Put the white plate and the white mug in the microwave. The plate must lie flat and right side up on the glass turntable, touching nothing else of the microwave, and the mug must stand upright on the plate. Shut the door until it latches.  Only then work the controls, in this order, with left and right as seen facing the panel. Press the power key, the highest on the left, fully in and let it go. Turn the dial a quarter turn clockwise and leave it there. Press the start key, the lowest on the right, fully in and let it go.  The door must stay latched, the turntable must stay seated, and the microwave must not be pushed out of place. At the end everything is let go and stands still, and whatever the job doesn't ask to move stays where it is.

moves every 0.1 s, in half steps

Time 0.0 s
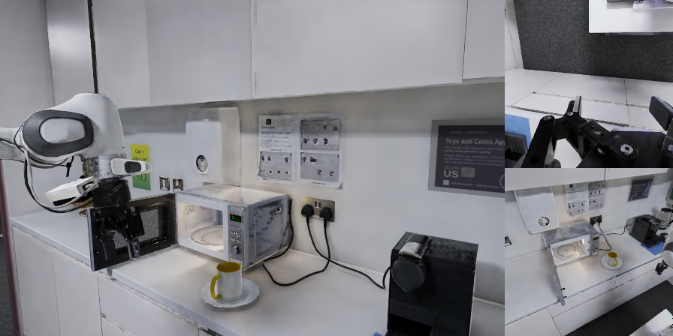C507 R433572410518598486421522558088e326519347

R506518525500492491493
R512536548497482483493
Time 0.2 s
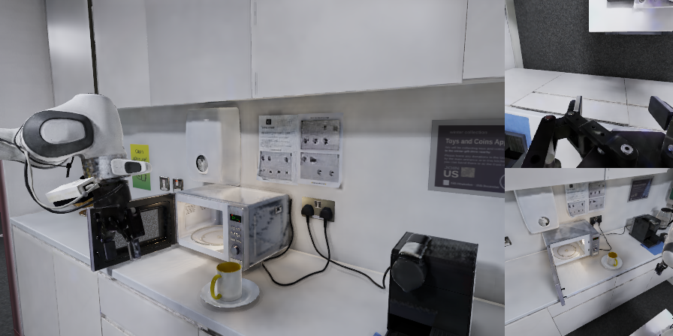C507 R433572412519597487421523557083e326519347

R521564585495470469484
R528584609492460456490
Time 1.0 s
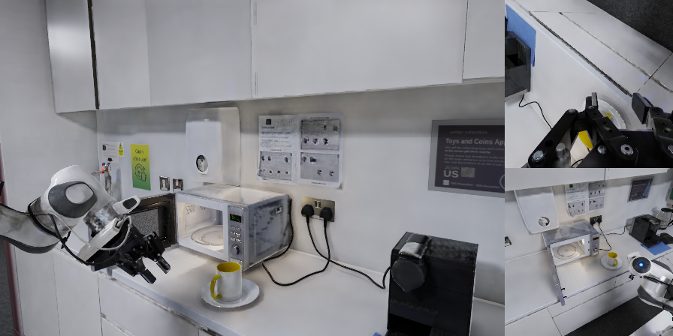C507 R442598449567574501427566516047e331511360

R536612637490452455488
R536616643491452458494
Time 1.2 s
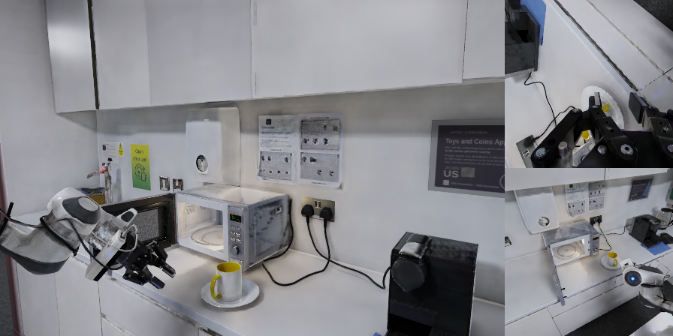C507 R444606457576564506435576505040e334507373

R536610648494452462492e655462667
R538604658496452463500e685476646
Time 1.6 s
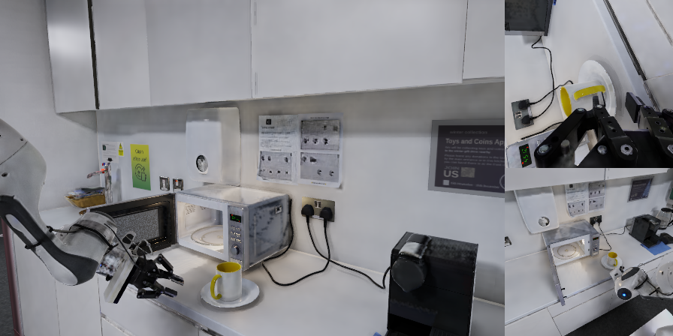C507 R447617470584551519451586489034e349503390

R522554597504478487500
R515530561504488495500
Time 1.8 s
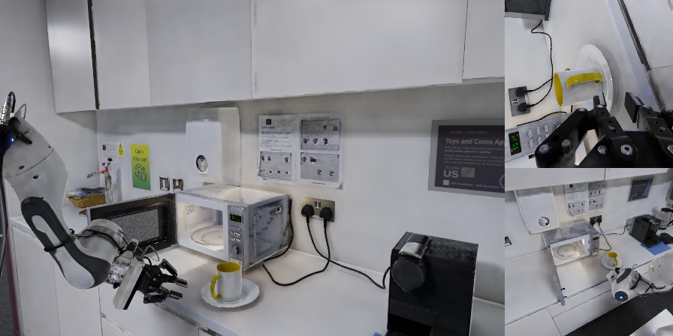C507 R449624479585547525456588485032e361504397

R510506536504496497500
R506492520
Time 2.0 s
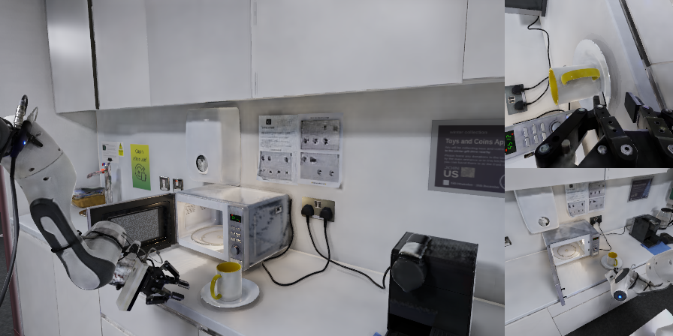C507 R449625481584547526455588485032e364504398

R503488512
R502488510
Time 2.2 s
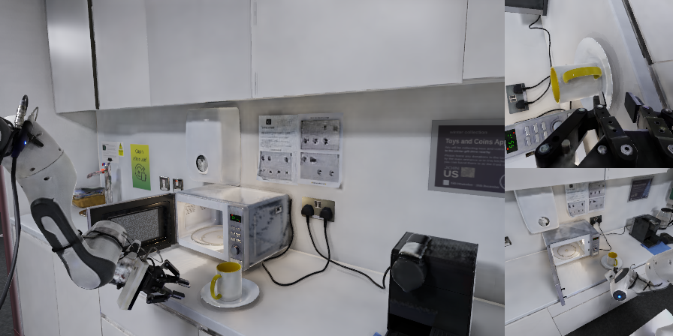C507 R450625481584546527456589485032e364504399

R502492505
R503494504
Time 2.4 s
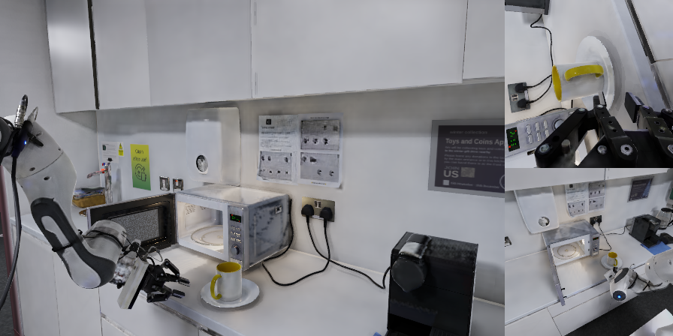C507 R450624482585546527457589486032e364504399

R502496501
hold
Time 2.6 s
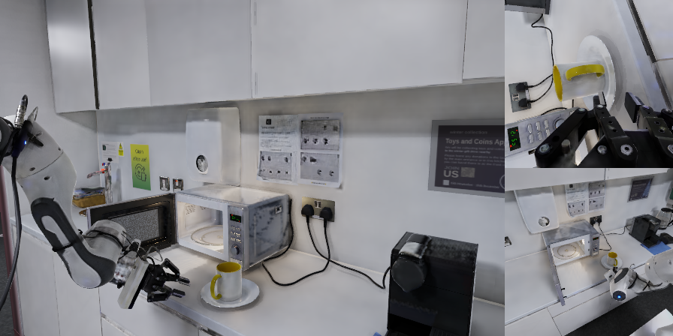C507 R450624482585545527457589486032e364504399

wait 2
R511520505
R520540514
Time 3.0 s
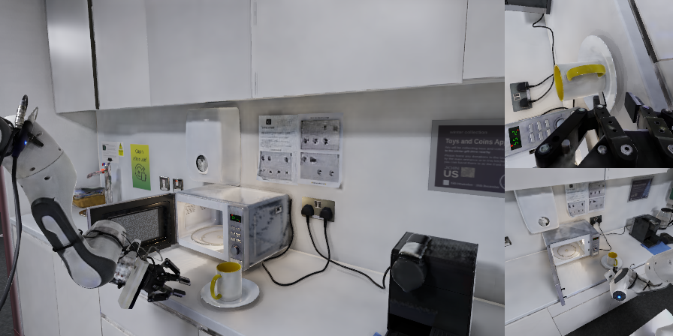C507 R450624482585544528458590486032e365504399

R537556524
R551570533
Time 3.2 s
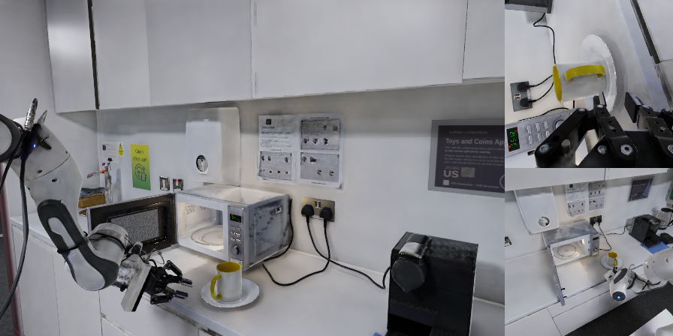C507 R452626484586543528459590486032e369505401

R557560534
R560548531499500506500
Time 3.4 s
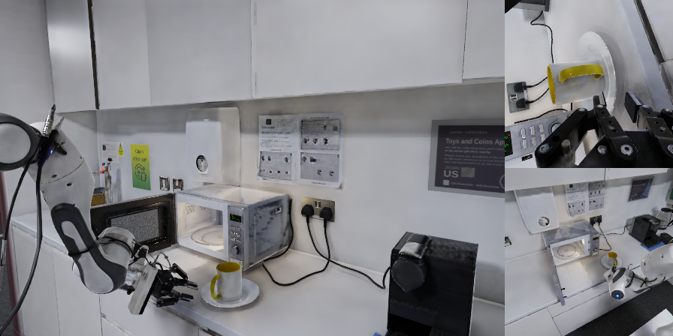C507 R455629485586543528459590486032e374507403

R559534524
R557522520
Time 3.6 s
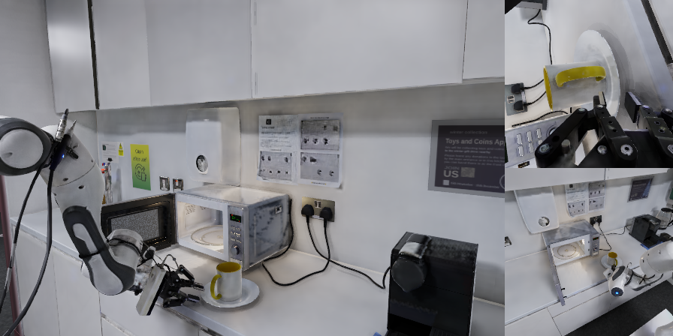C507 R461631488585544528458590487032e380509405

R551518518
R545516517
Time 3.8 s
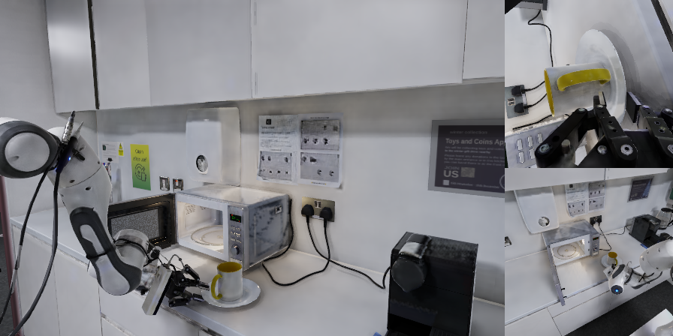C507 R464631489586543528458590488032e382510406

R532514511496500505500
R521508508494498504500
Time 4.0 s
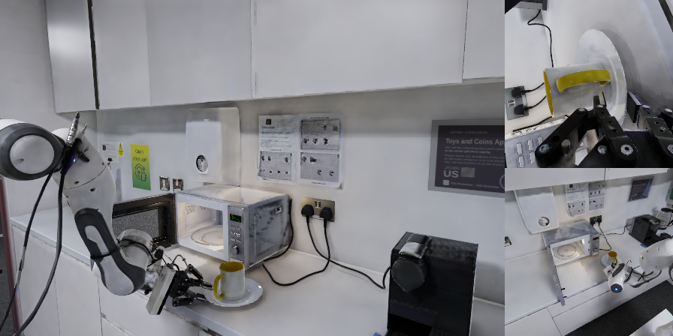C507 R466631490586543528458590489032e384510406

R508500502495498502500
R498490499
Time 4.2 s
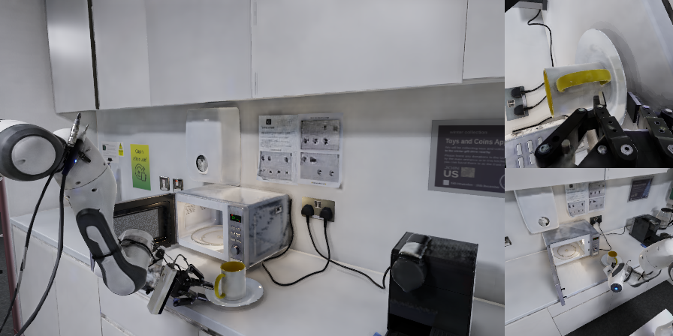C507 R467631490586543528458590488032e384510407

R495484497496498498468
R493478497497498492468
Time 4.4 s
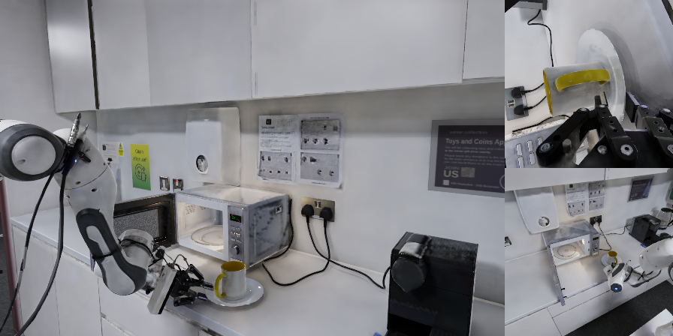C507 R467631490586543528458590488024e384510407

R491474496499498488472
R492470494501498485481
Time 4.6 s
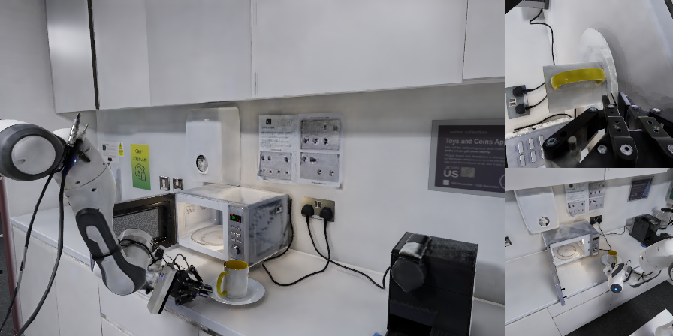C507 R467630490586542528460591488007e384510407

R486458493503496479490
R478446494505494476500
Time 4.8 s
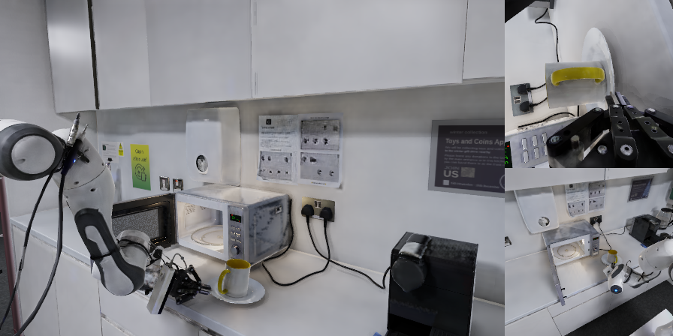C507 R466629490587539529463592489002e383510407

R469428496507486477500
R461406497508480475500
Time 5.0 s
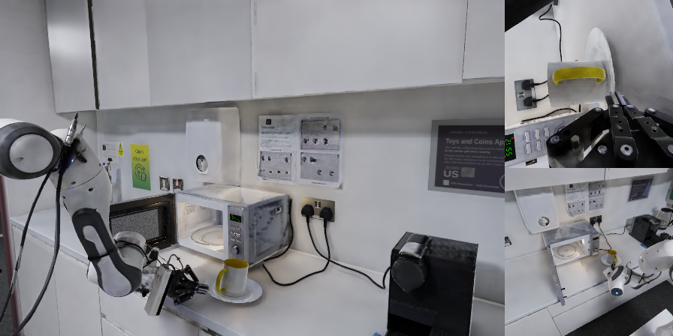C507 R464628491587536533466593488002e382509406

R466396497506478478499
R472394493507480481499
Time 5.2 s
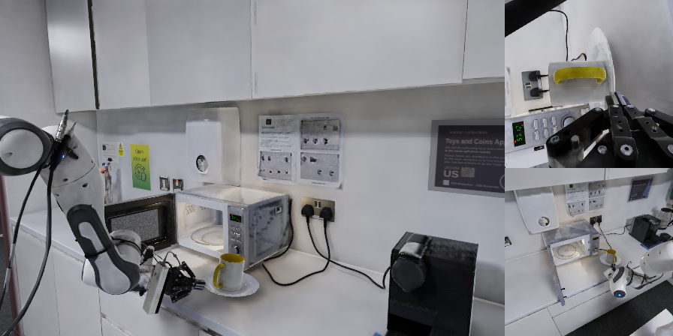C507 R462624491587532538470595488002e378508404

R479412492504486487499
R488432492503492488499
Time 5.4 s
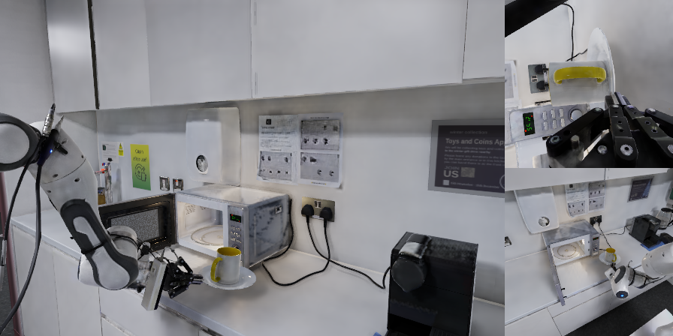C507 R460620491586530541472595487002e374506403

R495448491503498490499
R499460493502500492499
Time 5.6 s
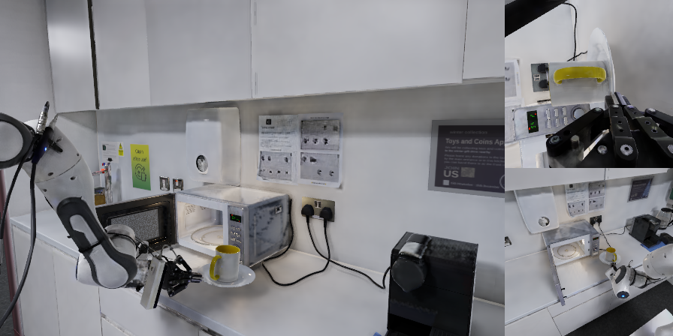C507 R460619491586530542473596487002e372506402

R499464497503500495499
R501462498503500495499
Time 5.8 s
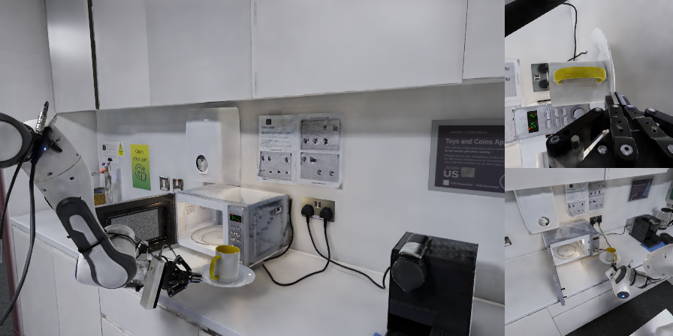C507 R460619490586530542473596487002e372506402

R501464498503500495499
R499472497
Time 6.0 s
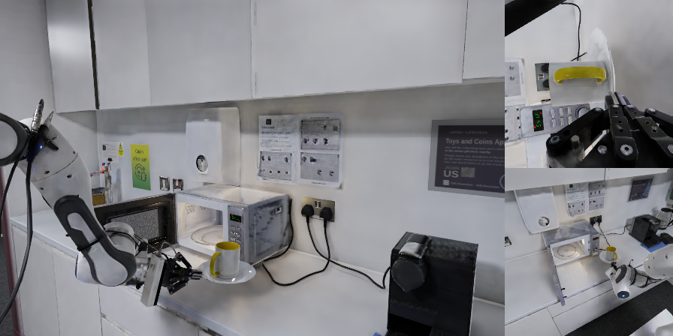C507 R460616491586528542475596488002e370505401

R497484496
R497496496
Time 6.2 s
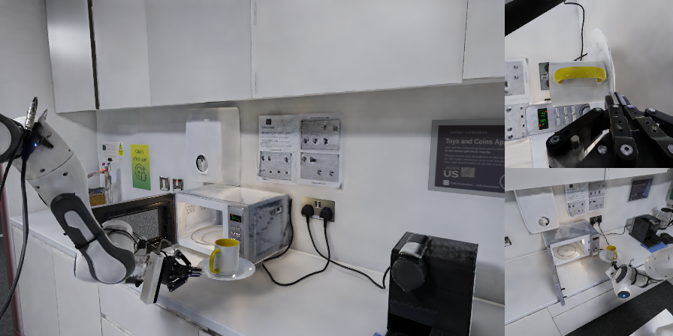C507 R460614490587527542476596488002e368505400

R499504497
R501508498
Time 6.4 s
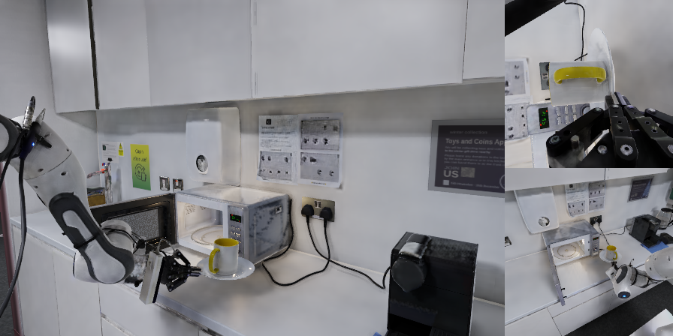C507 R459614490587526543476596488002e368505400

R502506501
R503506504
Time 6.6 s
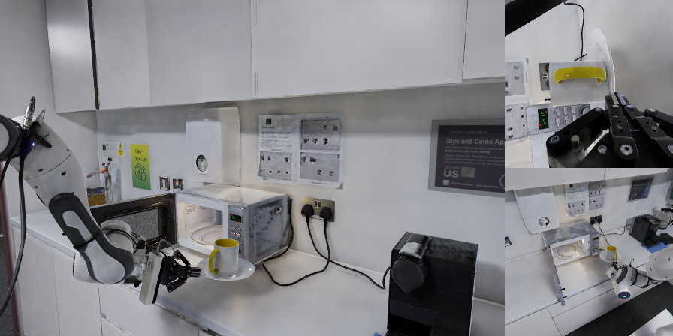C507 R459614490587527542476596488002e368505400

R503504504
R503504504
R503504504
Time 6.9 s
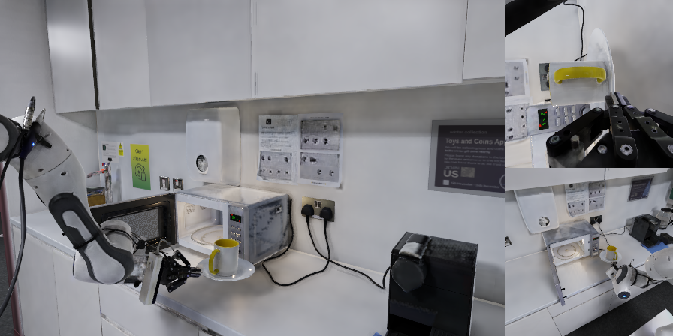C507 R459614490587527542476596488002e368505400

R503504504
R502504505
R502504505
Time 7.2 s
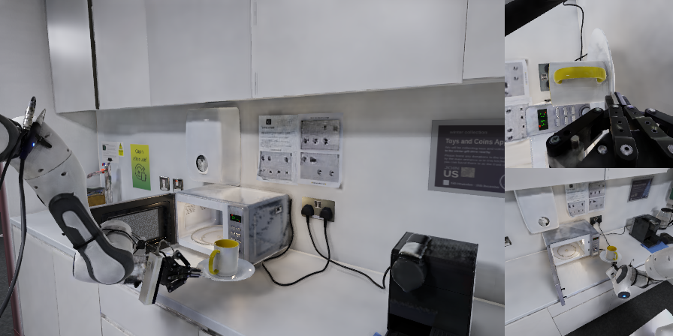C507 R459614490587527542476596488002e368505400

R502502505
R503500504
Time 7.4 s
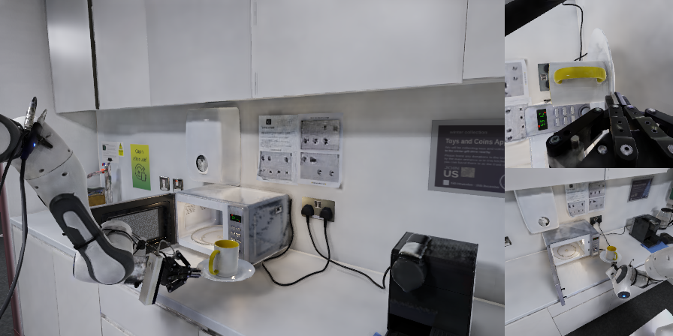C507 R459615490587527542475596489002e368505400

R503500504
hold
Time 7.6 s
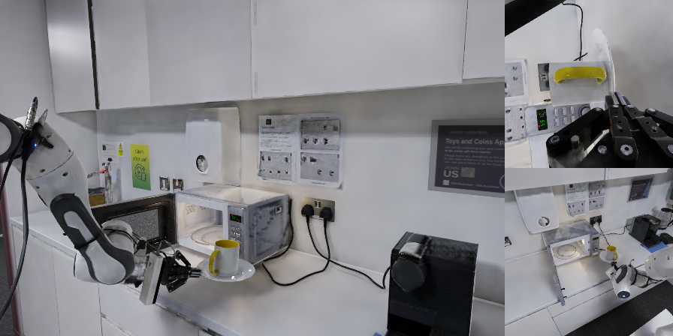C507 R460615490587527542475596489002e368505400

hold
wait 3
R487498505500496496499
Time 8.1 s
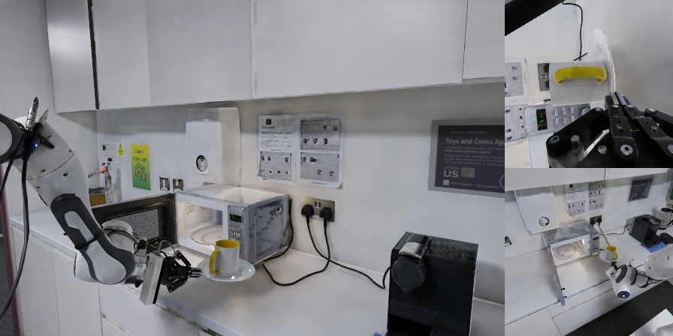C507 R460615490586527542475596488002e369505400

R472498509503494495498
R440498520504488491498
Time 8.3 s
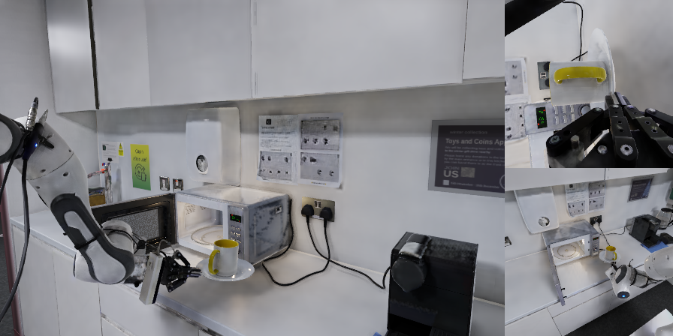C507 R459615491586527543475596488002e369505400

R414498528506484487498
R383496541508480488498
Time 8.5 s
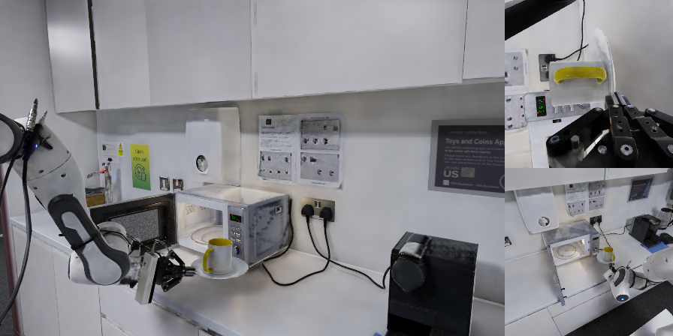C507 R454615493585525545478597487002e368505401

R365494551509476491498
R364490566508476493498
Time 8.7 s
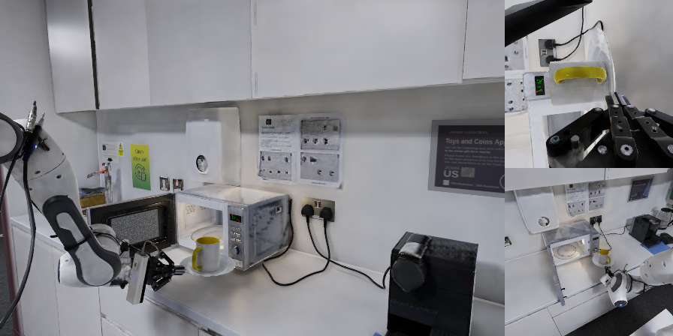C507 R445616498583524551480597487002e366505402

R369486575507476495498
R390484591507478495498
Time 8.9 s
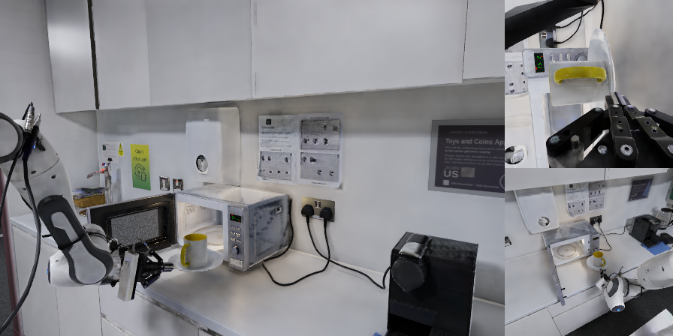C507 R432616507578522558482597486002e364505403

R406486608504480495498
R436492629504482497498
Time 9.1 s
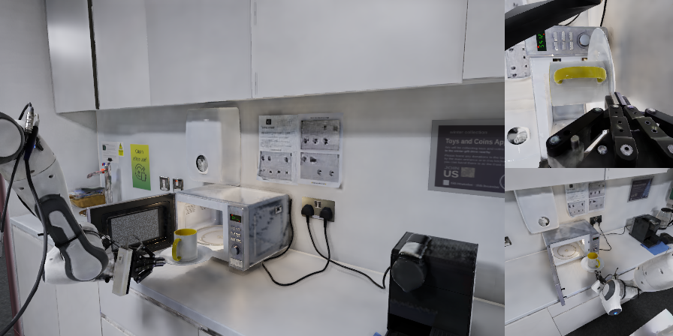C507 R424614514575521563485598486002e364506404

R459500647503484499498
R491508658502486501498
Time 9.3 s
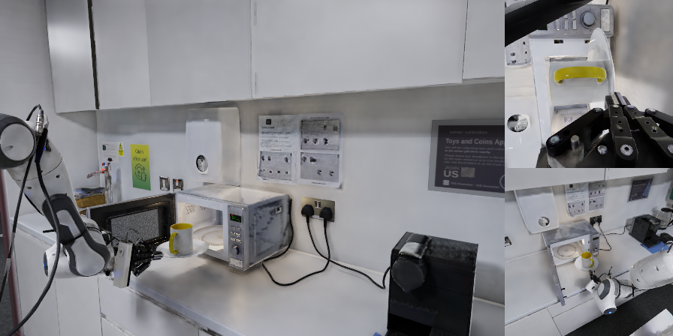C507 R420613522573520566485598486002e366506406

R513514663500486500498
R536516666500488500498
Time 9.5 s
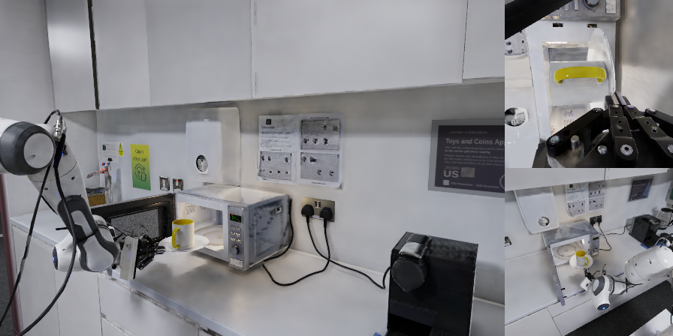C507 R420612535570520569486598486002e375510413

R550520665500488500498
R564520663502490501498
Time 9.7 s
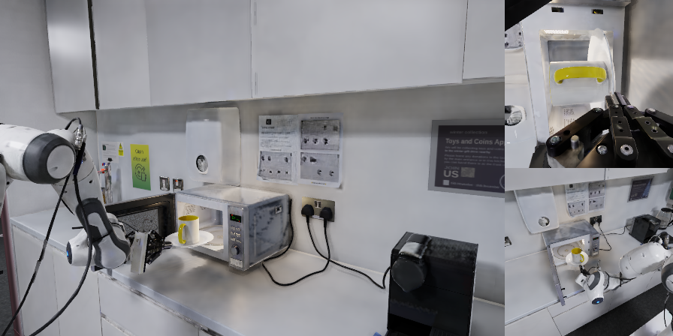C507 R424612546569519570487598486002e382515419

R569522662501490503498e586590590
R575522658498492504498e576596587
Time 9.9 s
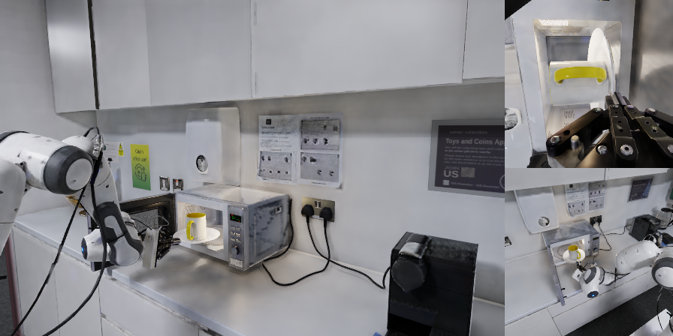C507 R430612557568519570487598486002e388520424

R579520655499492502498
R577518645499492502498
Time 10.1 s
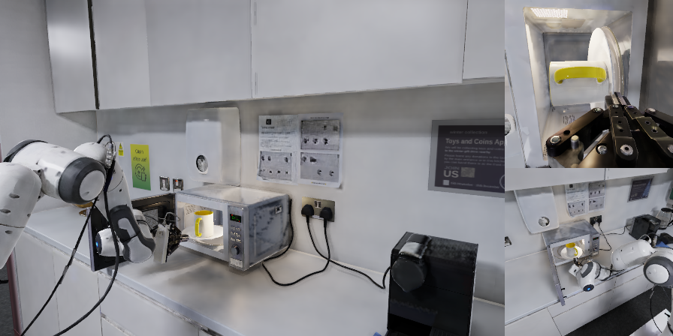C507 R437612567568520571487598486002e392526429

R577520636499492502498
R566526613496492503498
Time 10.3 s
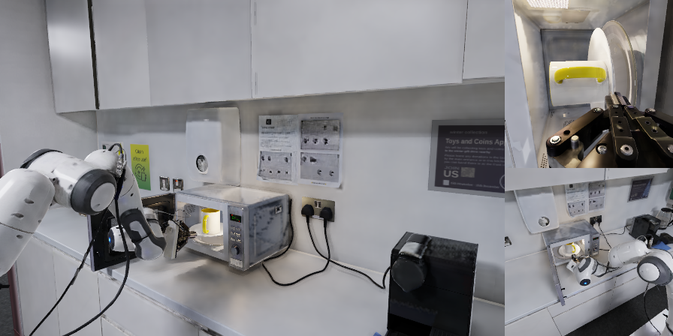C507 R443612575568520571486598485002e396532434

R554530595493492505498
R533536569488494512498
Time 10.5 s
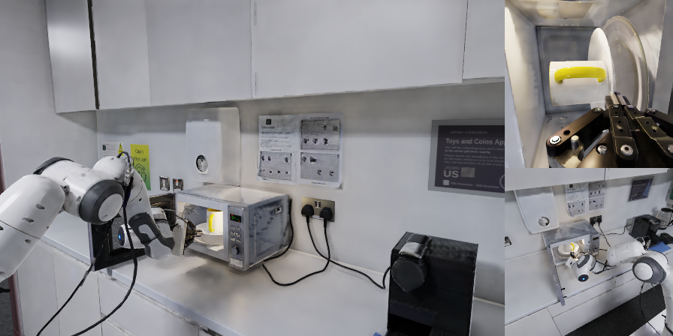C507 R447614581567522571485598484002e399538437

R518542551482494518498
R506540534480496519498
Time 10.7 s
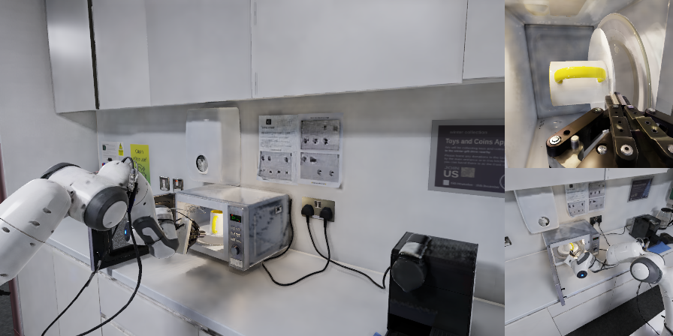C507 R449615583566527570482596480002e400541438

R499536526482494520498
R495528520487494514498
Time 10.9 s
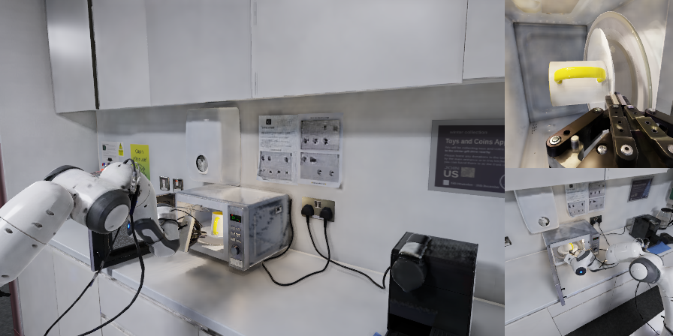C507 R450617584565533568478594475002e401543439

R491526514493494510498
R489530508495496506498
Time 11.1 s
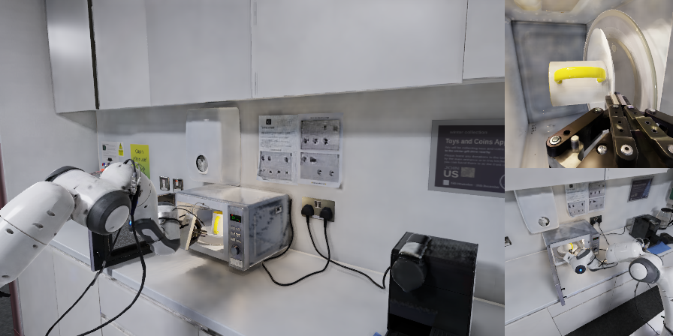C507 R450616585564535568476594474002e401543439

R488532506497496505498
R488532506497496505514
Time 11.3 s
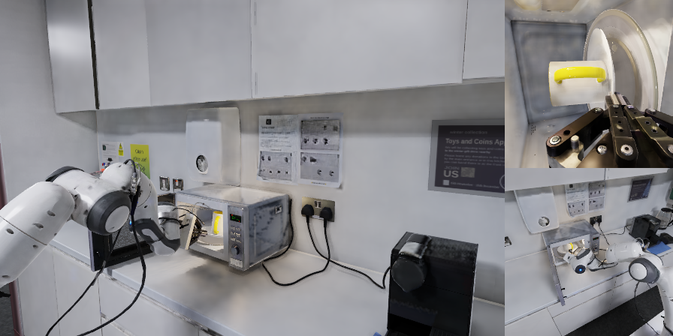C507 R450616586564535568476593474003e401544439

R488532506497496505512
R489530504497496505510
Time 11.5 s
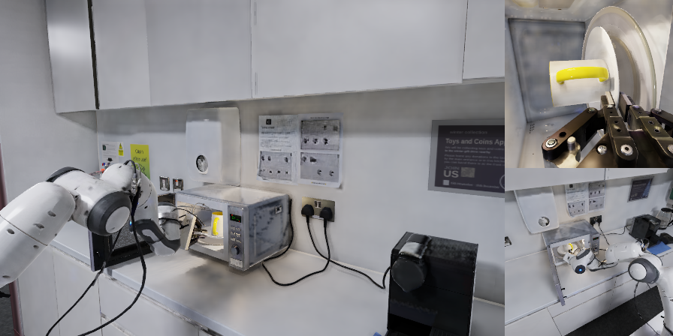C507 R450617586563536569476593473014e401544440

R493526501
R498516499
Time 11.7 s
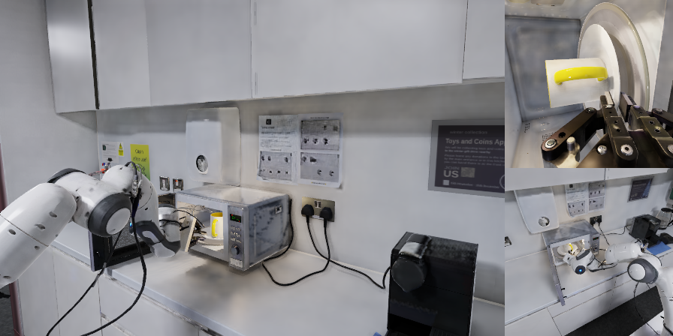C507 R449619586562537569475593472015e402545440

R501508498
hold
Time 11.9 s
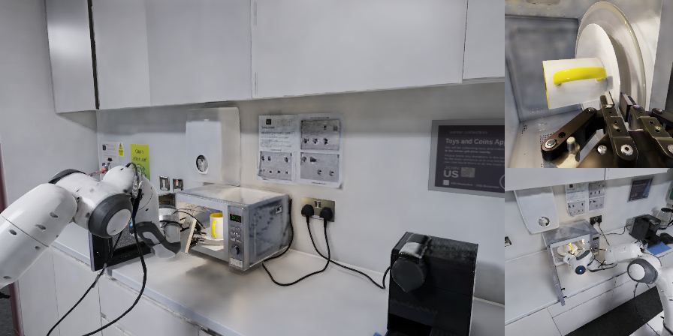C507 R449620586562538569475593472015e402545440

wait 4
R489492486
R479486474
R463476456
